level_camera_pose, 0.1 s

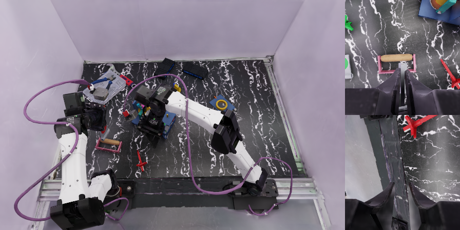R -90 805 331, -39 81 -44, 12 52 85, 19. L -292 755 403, 14 77 63, 97 2 -25, 5. Camera 962, -1 87 50, 100 1 0
R478701333461581456512552585019 L427689351514577563597502475005

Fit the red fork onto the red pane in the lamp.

R478703332464582456512551585019 L428689351516576562597500474000
